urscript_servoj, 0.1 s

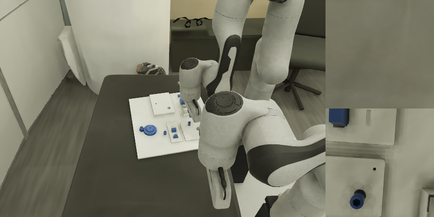R joints -12 4 14 -169 -9 166 43, 302 -229 76, -10 -2 -100, 22 -98 0, 16. L joints -1 -37 -1 -160 1 119 44, 318 245 304, -6 3 -100, -1 -100 -3, 77. Camera 469 584 919, -3 -71 -71, -100 4 0
servoj([-0.2168, 0.0663, 0.2500, -2.9426, -0.1529, 2.9033, 0.7522]) # right
rq_move(204) # right
servoj([-0.0130, -0.6495, -0.0139, -2.7853, 0.0160, 2.0760, 0.7689]) # left
rq_move(2) # left

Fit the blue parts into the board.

servoj([-0.1767, 0.0229, 0.3073, -2.9925, -0.0651, 2.8933, 0.7732]) # right
rq_move(251) # right
